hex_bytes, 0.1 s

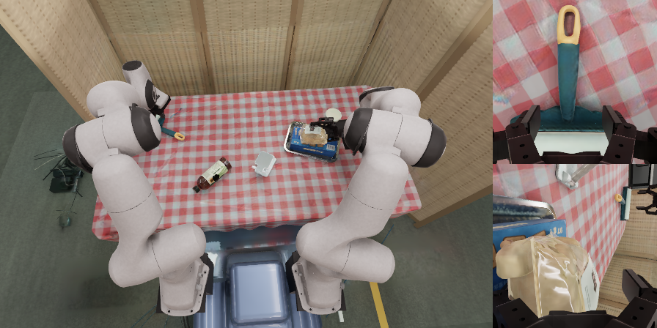R 294 1010 699, -87 45 20, -44 -89 10, 85. L -410 1024 769, 0 100 0, -38 0 -92, 58. Camera 1120, 0 88 47, 100 0 0

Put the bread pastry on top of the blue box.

7FF7EE7C28008008000038007FE86F800800800515
